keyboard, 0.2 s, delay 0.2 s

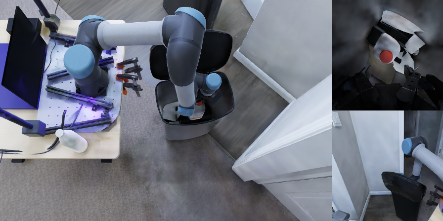R 204 1491 530, -10 99 6, -71 -3 -71, 68. Camera 1929, 1 96 29, 100 -1 0

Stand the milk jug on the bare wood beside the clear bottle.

> f26 w1 e1
